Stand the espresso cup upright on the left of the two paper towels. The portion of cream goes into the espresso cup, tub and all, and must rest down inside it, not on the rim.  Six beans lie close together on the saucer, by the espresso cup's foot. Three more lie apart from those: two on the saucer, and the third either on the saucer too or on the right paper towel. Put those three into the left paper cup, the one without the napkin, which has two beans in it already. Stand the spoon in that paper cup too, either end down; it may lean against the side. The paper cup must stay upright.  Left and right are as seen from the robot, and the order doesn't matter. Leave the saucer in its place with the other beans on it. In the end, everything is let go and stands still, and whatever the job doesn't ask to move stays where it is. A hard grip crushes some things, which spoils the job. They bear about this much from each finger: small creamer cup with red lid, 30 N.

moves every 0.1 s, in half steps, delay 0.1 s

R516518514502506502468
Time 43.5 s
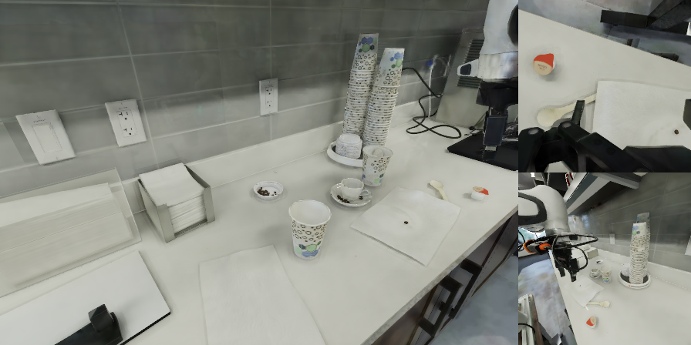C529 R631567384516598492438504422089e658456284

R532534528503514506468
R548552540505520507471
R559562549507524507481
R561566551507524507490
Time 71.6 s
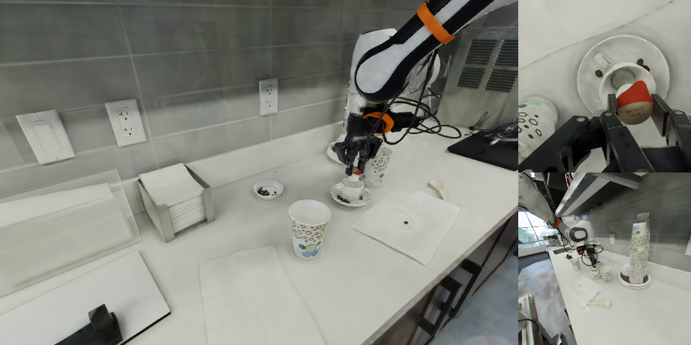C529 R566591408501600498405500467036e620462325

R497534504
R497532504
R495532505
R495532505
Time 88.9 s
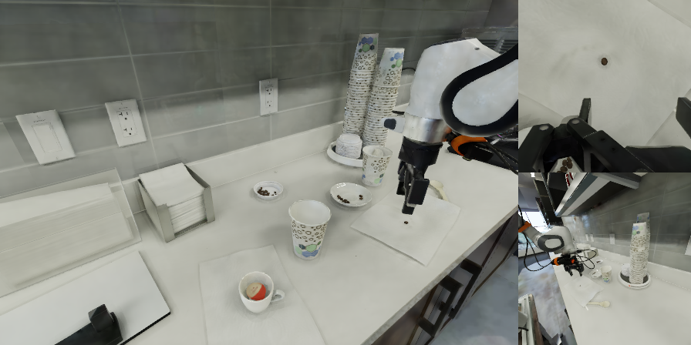C529 R585595375501600499471499404079e642454306

R529516518500492500500
R524516517500492500500
R522514517500492500500
R522514515500494500500
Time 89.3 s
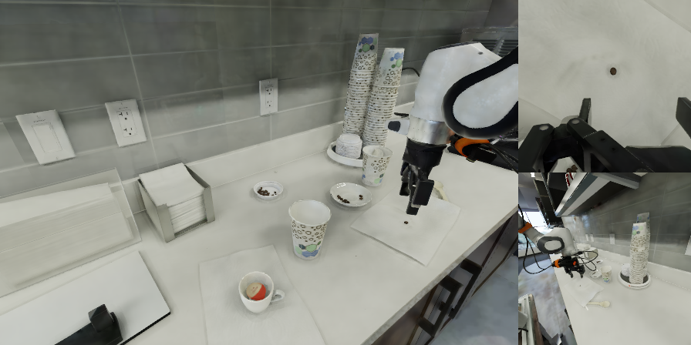C529 R588597377500600499474499403079e641454307

R522514515500494500500
R520512516502494500500
R516510512
R511508511
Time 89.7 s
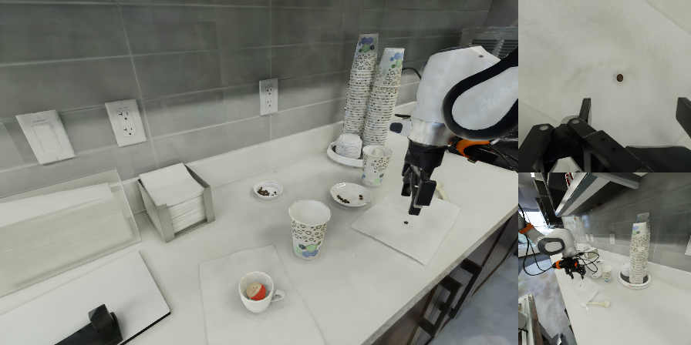C529 R590598379501600499475499403079e641454308

R509506507
R509504507
R509504507
R509504507
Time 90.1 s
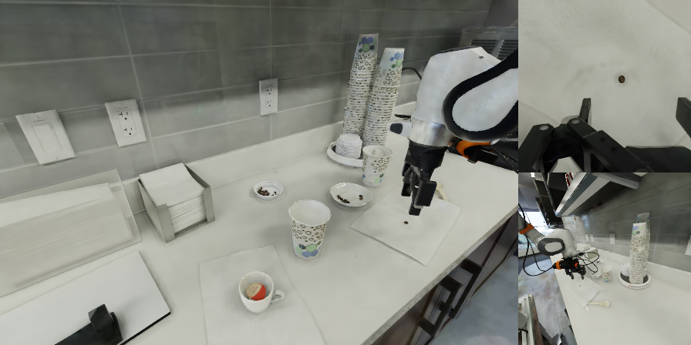C529 R591598379501600499476499403079e641454308

R509504505
R504504503
hold
hold
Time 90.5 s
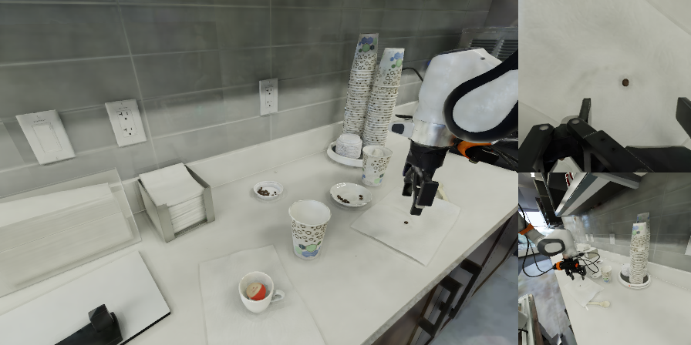C529 R592599379501600500477500403079e640454308

hold
hold
hold
R502518500500500500460
R504534497500500500460
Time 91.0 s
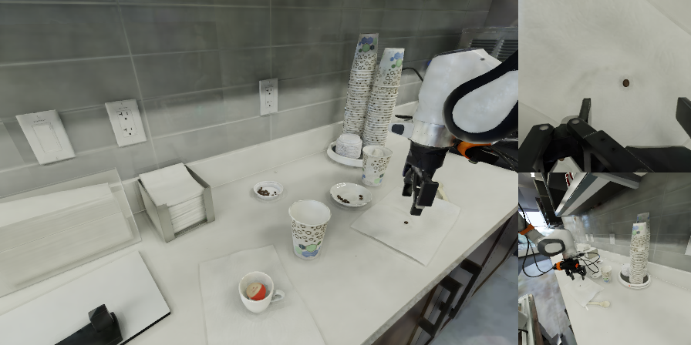C529 R592599380501600500477500403076e640455309

R504536497498500500460
R506540497498500500460
R504536497498502500463
R502534498498502502472
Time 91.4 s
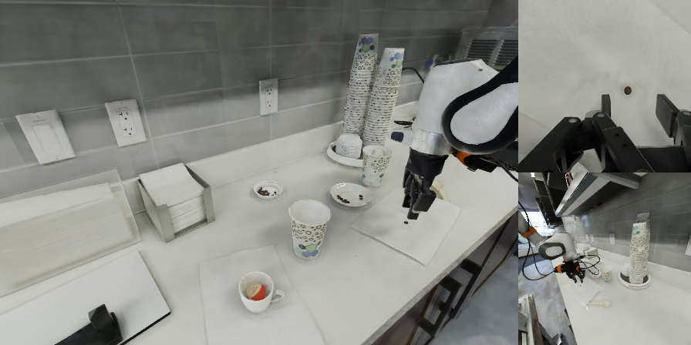C529 R592604379501600500478500402042e637455312

R500526498498502502482
R500522498498502502492
R500520498
R497520496
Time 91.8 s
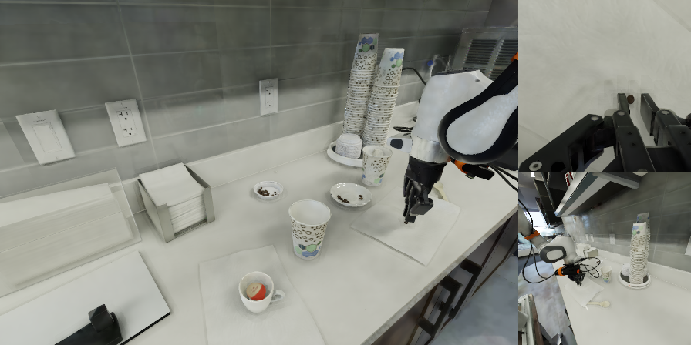C529 R593608379501600500478501402019e634456315

R497516496
R497514496
R496512497
R496510497
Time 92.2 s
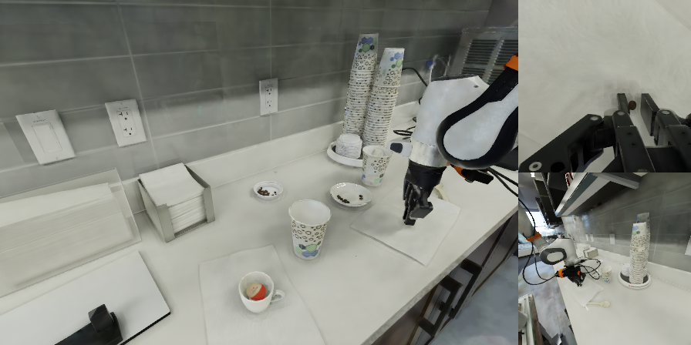C529 R594610379501600500478500402019e632456316

R494508497
R494506497
R494504497
R494502497
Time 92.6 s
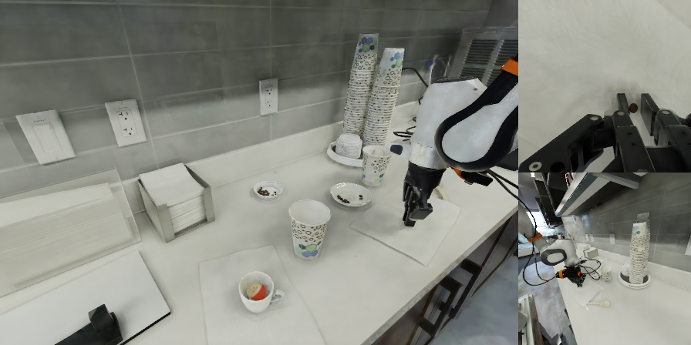C529 R594611379501600500478500402019e631457317

R494502497
R494502497
R494502497
R496502497
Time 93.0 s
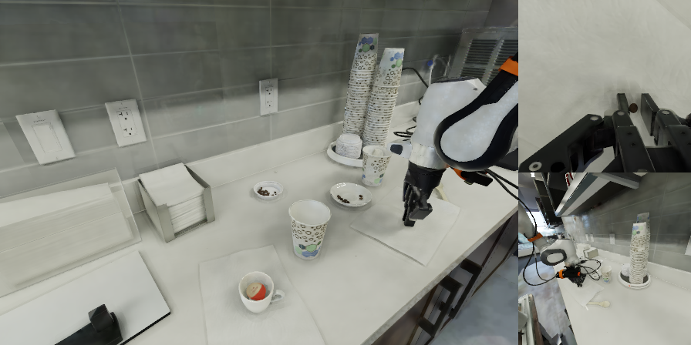C529 R593611379500600500477500403019e631457317

R498502498
hold
hold
hold
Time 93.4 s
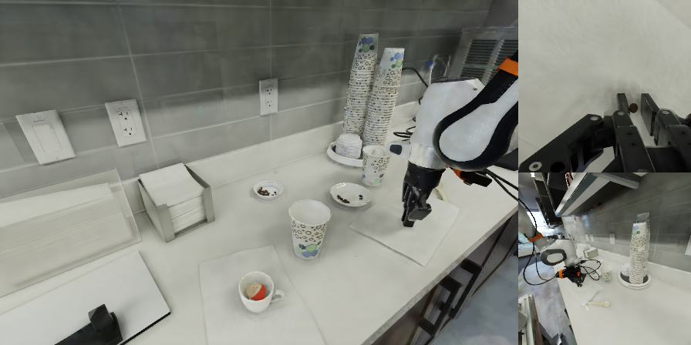C529 R593611379500600500477500403019e631457317

R500502500500500500482
R500500500500500500482
R502500500500500500485
R502502498498500498495
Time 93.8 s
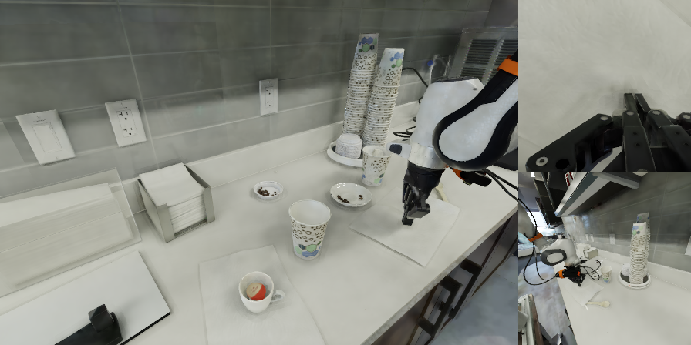C529 R593611379500600500477500403005e631457317

hold
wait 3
R498470498
R494438497
R466406488
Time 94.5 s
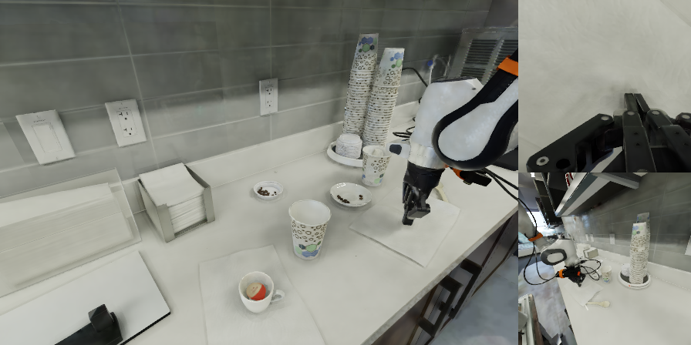C529 R593611379501600499477499403005e631457316

R437376484
R414372477504504503496
R408378472506504503496
R414398473506504501496
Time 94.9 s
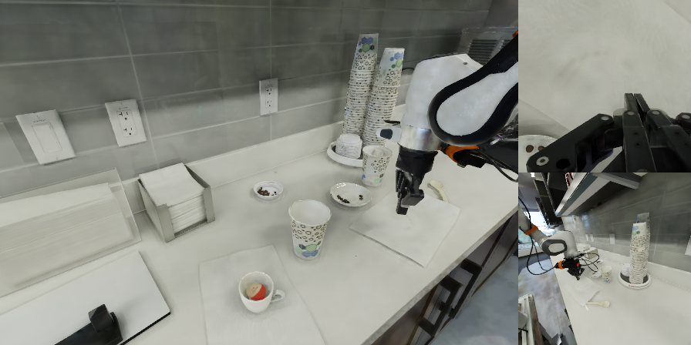C529 R584599376501600496478497402005e636455310

R420414476506504501496
R444436485506504499496
R442442485504506499496
R437442484504506499496
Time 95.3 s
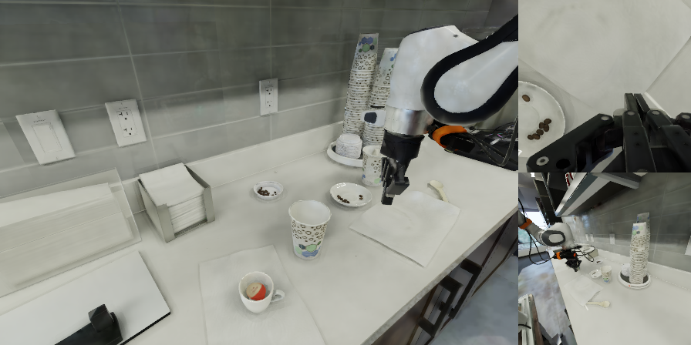C529 R571589372500600498479498402005e639454306

R448450489504506499496
R440450486504506499496
R431450483502506500496
R446460489502506500496
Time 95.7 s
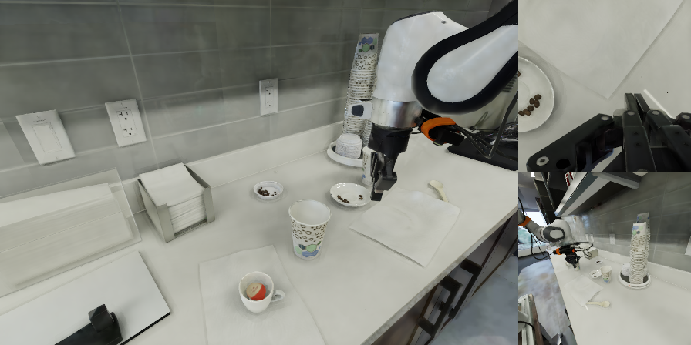C529 R563584369501600498480499402005e638454305

R438462488502506500496
R434464488502508500496
R424464486502508500496
R415464483502508500496
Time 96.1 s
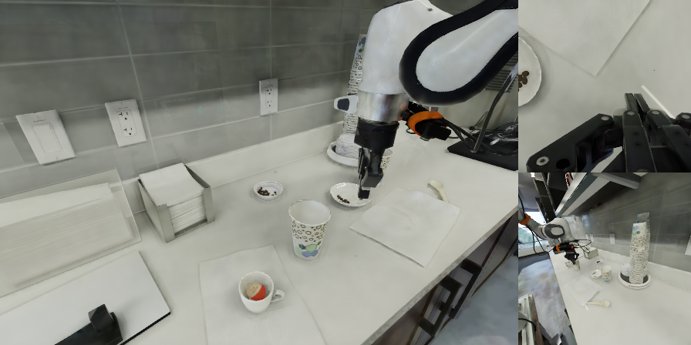C529 R554581366500600498480498402005e636454305

R415468483502506500496
R417472485502506498496
R424478488502506498496
R430480491502508498496
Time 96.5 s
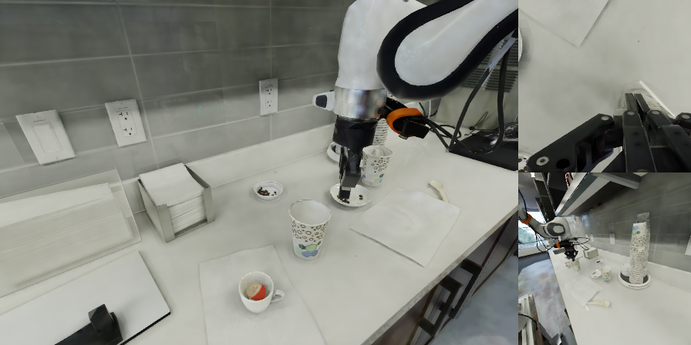C529 R542578363500600499480499402005e630455307

R447482497502508500496
R455484498502508500496
R464484499502506500496
R466482498502506500496
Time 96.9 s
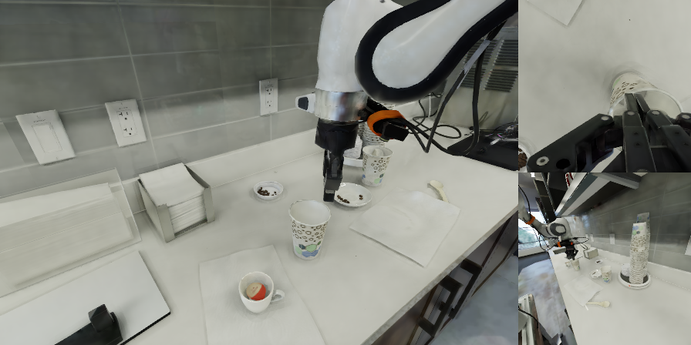C529 R534579361500600498480499402005e625456309

R469480498502506500496
R473480497502508500496
R476482499502508500496
R478482499502508500496
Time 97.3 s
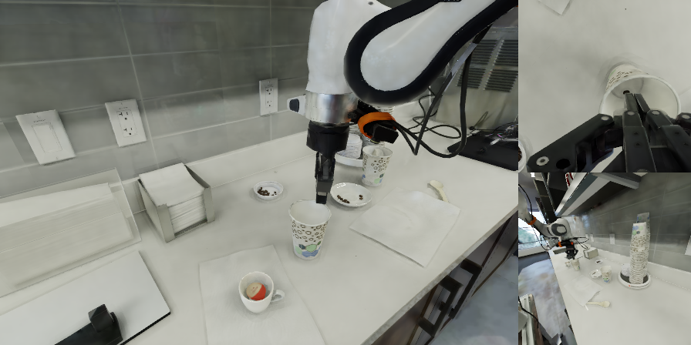C529 R530579360501600498480499402005e622457310

R478482499502506500496
R480482499502506500496
R484480500502506500496
R490478501502508500496
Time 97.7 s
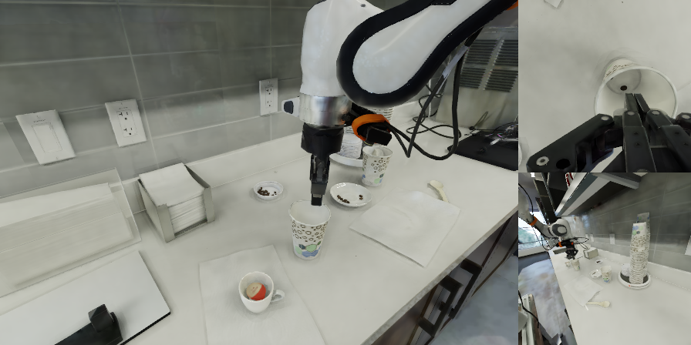C529 R528580359501600498480498402005e620457310

R492478503502508502496
R495476505502508502496
R497476504502506502496
R497476504502506502496
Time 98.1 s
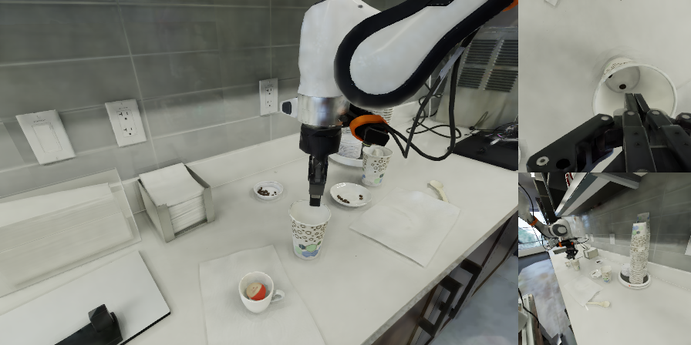C529 R527580359501600498479498402005e620458311

R498480502
R502484502
R506488501
R508492501
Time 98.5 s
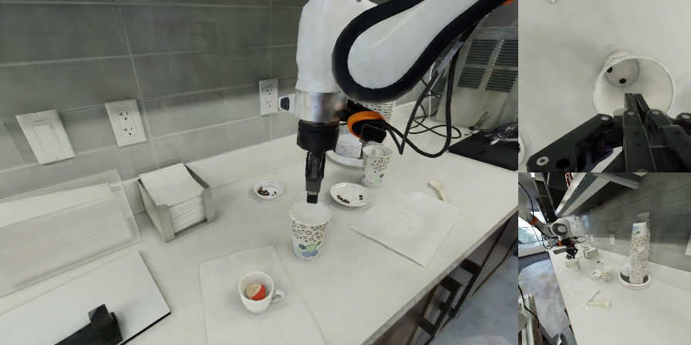C529 R526578359500600498477498403005e620458310

R508494503
R506498501
R506502499
R504504499
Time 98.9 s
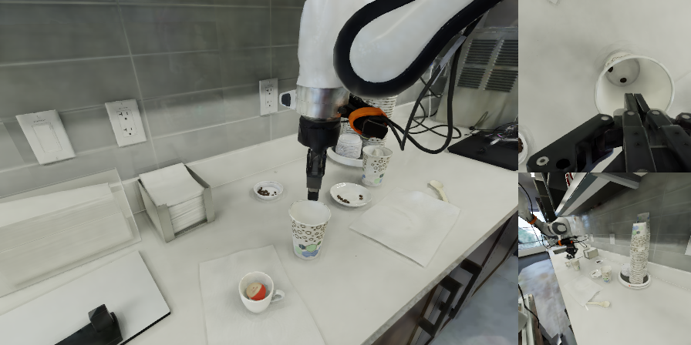C529 R526576360500600499476499403005e621457310

R504504499
R504502501
hold
hold
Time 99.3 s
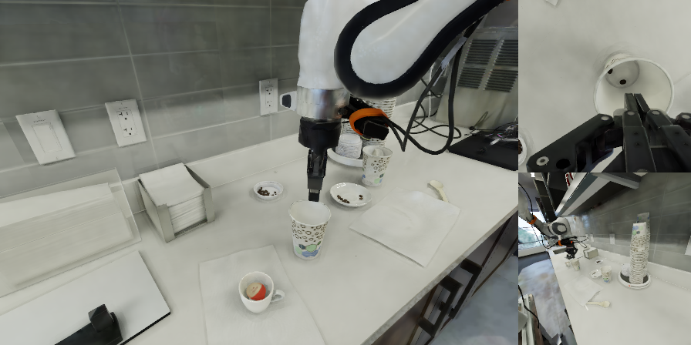C529 R527577359500600498477499403005e621457310

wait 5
R491520495
R484538488
R482554488
R483564492
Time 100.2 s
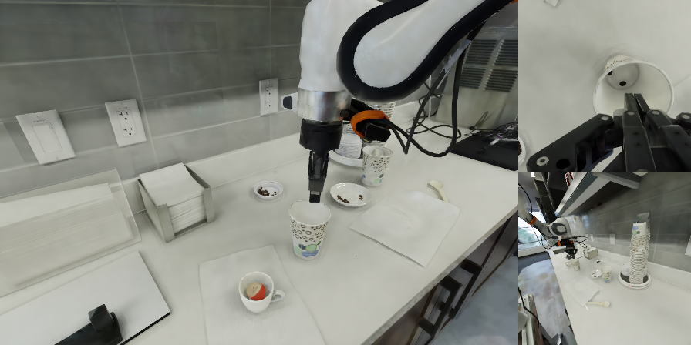C529 R527578358500600499477499403005e621457310

R484556498
R484550502
R484544504
R486538504
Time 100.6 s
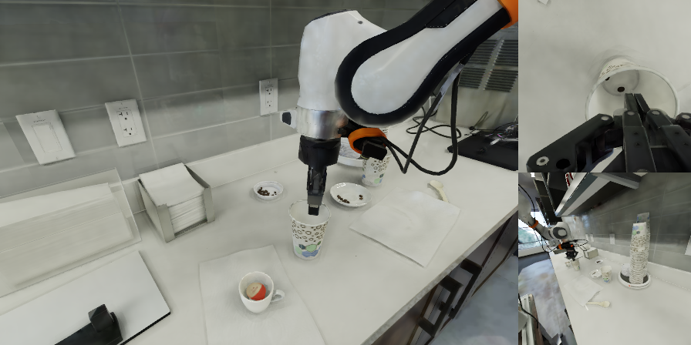C529 R526585357500600499477499403005e618458311

R486534502
R488532502
R488532504
R488532504
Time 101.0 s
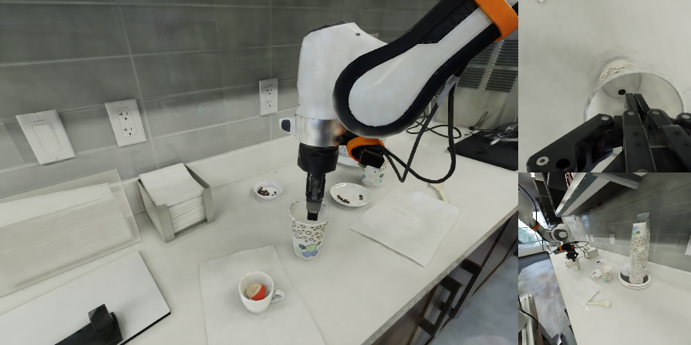C529 R526588357500600499478499403005e616459312

R488534504
R488528504
R488522504
R488516504
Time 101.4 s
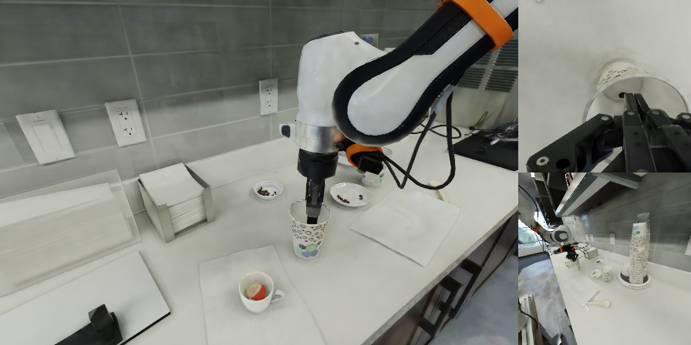C529 R526591357500600499478499403005e614460313

R488514504
R488512504
R490508503
R490504501
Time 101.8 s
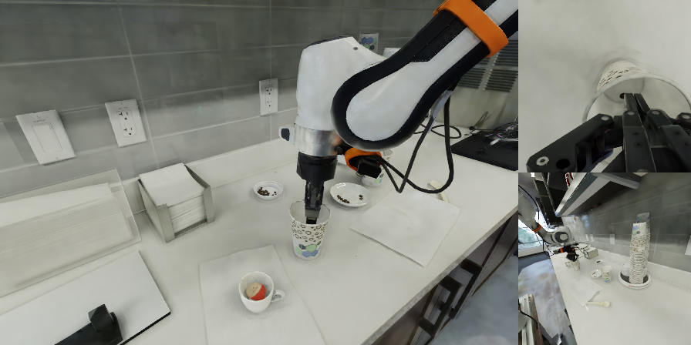C529 R526593358500600499477499403005e614460314

R492500501
R494498501
hold
hold
